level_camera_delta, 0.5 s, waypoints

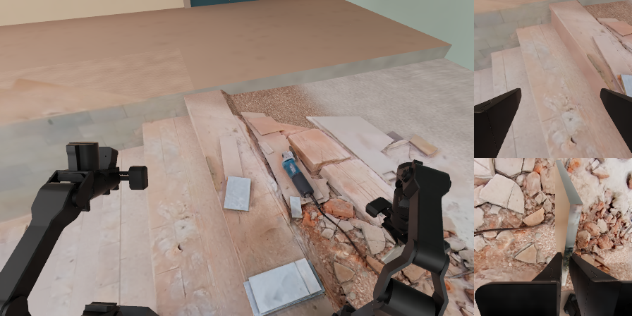R 436 632 277, 27 95 -17, 37 -27 -89, 5. L -338 536 451, 2 62 79, 100 0 -3, 86. Camera 828, -1 73 69, 100 1 0

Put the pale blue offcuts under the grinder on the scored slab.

R531523591505436503495 L500500500500500500500
